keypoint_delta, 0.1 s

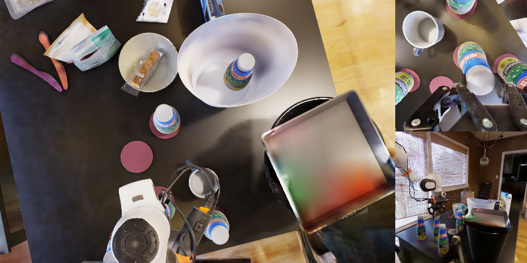R -65 949 -123, 2 100 0, -47 1 -88, 41. Camera 1153, 3 100 8, 100 -3 0

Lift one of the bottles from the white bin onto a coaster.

R497498510476501466513500537
